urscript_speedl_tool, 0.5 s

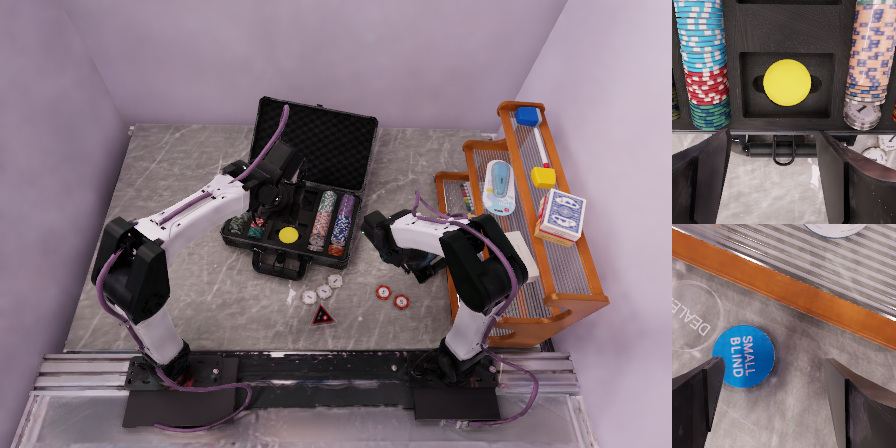R 278 908 459, 77 56 30, 37 0 -93, 68. L -97 810 513, 11 87 47, 98 0 -21, 59. Camera 951, 4 85 52, 100 -4 0

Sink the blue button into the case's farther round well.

speedl(in_tool([0.000, 0.000, 0.002, 0.00, 0.00, 0.00]), a=5) # right
rq_move(55) # right
speedl(in_tool([0.000, 0.000, 0.000, 0.00, 0.00, 0.00]), a=5) # left
rq_move(83) # left
